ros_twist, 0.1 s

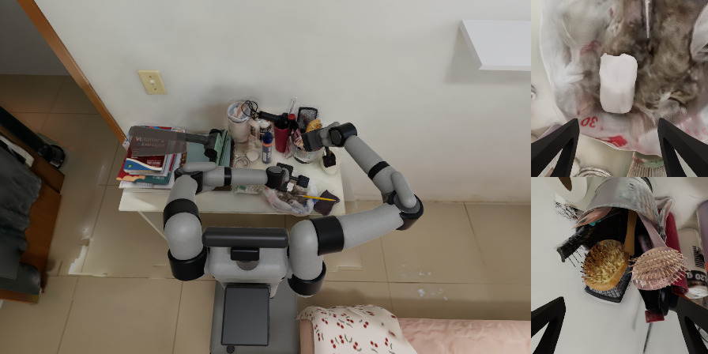R 509 -227 281, 57 7 -82, -31 94 -13, 90. L 403 -107 103, 22 -13 -97, -93 25 -25, 63. Camera -176 -39 1235, 47 1 -88, 4 -100 1

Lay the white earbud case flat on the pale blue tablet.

right_twist: {linear: {x: 0.000, y: 0.000, z: 0.000}, angular: {x: 0.00, y: 0.00, z: 0.00}}
right_gripper: {position: 0.089}
left_twist: {linear: {x: -0.003, y: 0.031, z: 0.055}, angular: {x: -0.10, y: 0.05, z: 0.12}}
left_gripper: {position: 0.065}
